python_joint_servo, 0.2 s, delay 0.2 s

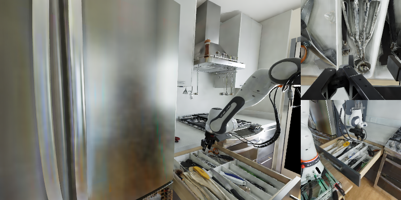R joints -6 16 7 -133 -6 162 -1, 573 4 -11, 20 -1 -98, -10 99 -3, 56. Camera -52 720 450, 93 -35 -9, -35 -94 2
arm.servo_j([-0.112, 0.286, 0.114, -2.325, -0.105, 2.832, -0.025])
arm.gripper.move(0.056)

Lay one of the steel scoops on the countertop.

arm.servo_j([-0.138, 0.417, 0.136, -2.212, -0.093, 2.856, -0.088])
arm.gripper.move(0.057)
